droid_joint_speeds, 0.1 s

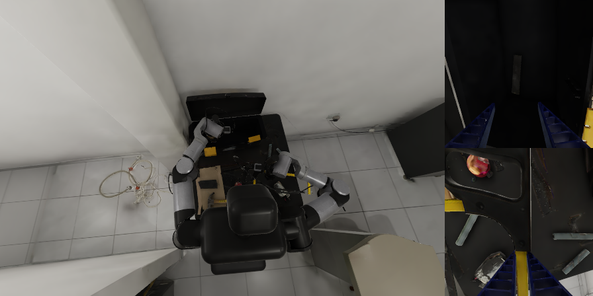R joints -38 -70 34 -129 -70 87 -107, 304 -223 203, 11 15 -98, 97 -22 8, 16. L joints -90 27 -66 -40 75 70 145, 585 86 228, 29 -8 -95, -96 1 -29, 58. Camera 49 56 1369, 35 -1 -94, -9 -100 -2

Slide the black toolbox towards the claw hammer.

[0.00, 0.00, 0.00, 0.00, 0.00, 0.00, 0.00, 1.00, 0.00, 0.02, 0.04, -0.30, 0.11, 0.33, -0.35, 0.42]
